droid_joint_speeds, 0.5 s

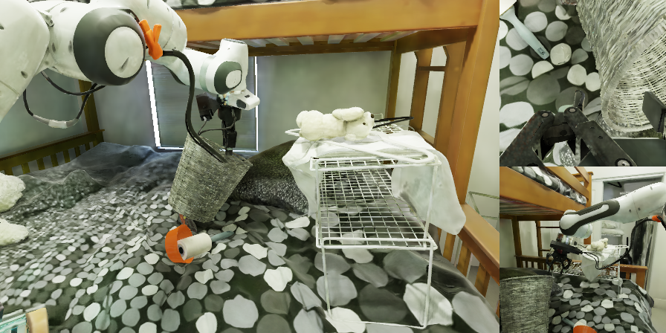R joints 15 41 18 -70 2 122 47, 677 410 306, 3 29 -96, 35 89 29, 62. Camera 193 -470 560, 52 80 -30, 83 -55 -4

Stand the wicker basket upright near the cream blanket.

[0.01, 0.11, 0.00, 0.13, -0.01, -0.03, -0.06, 0.30]
